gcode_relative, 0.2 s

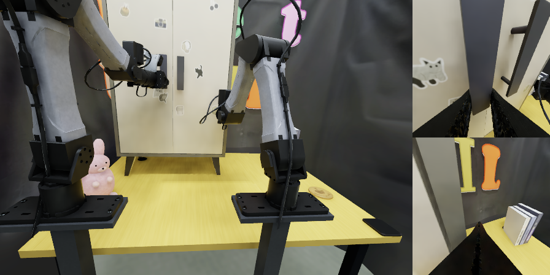R 516 -236 370, 89 -45 1, -45 -89 0, 0. L 472 99 487, 89 -45 -5, -45 -89 0, 29. Camera -307 -13 447, 96 -11 -26, -10 -99 5

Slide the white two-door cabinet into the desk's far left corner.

T1 G91 G1 X0.7 Y1.9 Z-0.2 A0.0 B0.0 C-1.4 S0.8
T2 G91 G1 X1.4 Y2.6 Z-0.3 A0.0 B0.0 C-0.5 S0.0
